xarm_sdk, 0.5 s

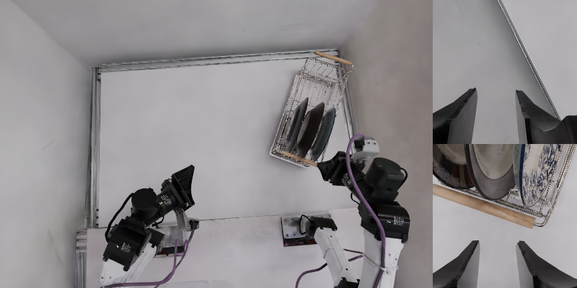R 231 -302 283, 67 10 -74, -12 -96 -24, 31. L 234 135 324, 43 -74 -51, -27 43 -86, 31. Camera 194 55 1031, 17 -1 -98, -7 -100 0
right.set_servo_cartesian([231.2, -302.0, 282.6, -161.7, -39.1, -19.1])
right.set_gripper_position(308)
left.set_servo_cartesian([234.3, 135.2, 324.0, -120.5, -0.6, -149.5])
left.set_gripper_position(309)

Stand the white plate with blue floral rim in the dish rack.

right.set_servo_cartesian([229.8, -302.6, 284.5, -162.4, -39.4, -19.0])
right.set_gripper_position(310)
left.set_servo_cartesian([234.2, 135.1, 324.0, -120.4, -0.7, -149.6])
left.set_gripper_position(305)
